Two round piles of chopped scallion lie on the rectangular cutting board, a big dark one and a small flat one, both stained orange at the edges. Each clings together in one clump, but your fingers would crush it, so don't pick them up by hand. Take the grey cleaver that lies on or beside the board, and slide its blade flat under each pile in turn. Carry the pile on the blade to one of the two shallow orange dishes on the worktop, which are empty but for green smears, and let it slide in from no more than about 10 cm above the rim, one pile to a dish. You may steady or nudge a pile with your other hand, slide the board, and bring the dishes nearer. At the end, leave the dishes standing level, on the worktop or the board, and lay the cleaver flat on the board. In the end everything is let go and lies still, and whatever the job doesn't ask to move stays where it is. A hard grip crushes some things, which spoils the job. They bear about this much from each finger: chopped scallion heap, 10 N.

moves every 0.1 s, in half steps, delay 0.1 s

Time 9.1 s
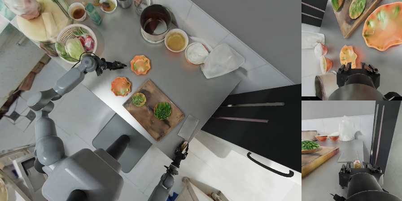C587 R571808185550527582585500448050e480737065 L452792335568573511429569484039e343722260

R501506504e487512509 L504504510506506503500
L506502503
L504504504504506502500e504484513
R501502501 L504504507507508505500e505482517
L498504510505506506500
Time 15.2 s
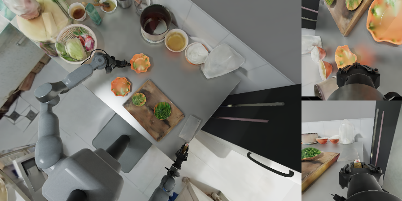C587 R571797186550528582586500448026e478734063 L466799340566574511426567492002e356716271

R498498507500496500490 L510500496
R495498513499494499490 L522500491
R495498513499494499490 L525502488
R495500513499494499490 L526502484
R495500515497494497490 L526502487
R495500515497492497490 L532500484
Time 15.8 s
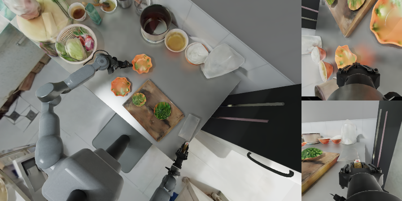C587 R570796189547527584588498452026e480734063 L471799338566574511426567492002e358717272

R494500517499492499490 L532500484
R496500517500492497490 L529502484
R496500517499492496490 L529502484
R497500511497494497490 L522502488
R495500513499494499490 L522502488
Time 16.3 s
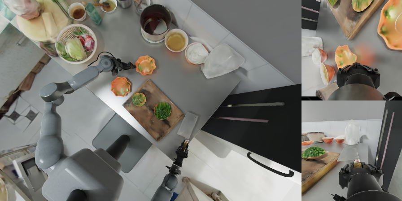C587 R570795193542527587590496457026e484734064 L477799335567574511427567492002e361718272

R494500517499492499490 L526502487
R493498520497490497490 L531502483
R495498521499490496490 L532500484
R496500520499492496490 L529502487501500501499
R495500518497492497490 L530502486
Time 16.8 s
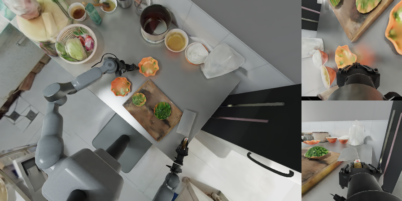C587 R568795198537526589593493464026e487734065 L484799332566574512426567492002e365720272

R493498520497490497490 L529502484
R495500515497492497490 L523502487
R498500513499494499490 L523502487
R497500514499494499490 L526502487
R497500514499494499490 L530502486
